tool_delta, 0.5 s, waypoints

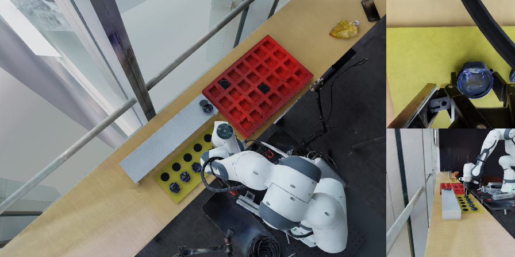R 136 1442 310, 1 100 1, -74 1 -67, 49. Camera 1466, 1 96 28, 100 -1 0

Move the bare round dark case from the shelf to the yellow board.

R502497500499500500459
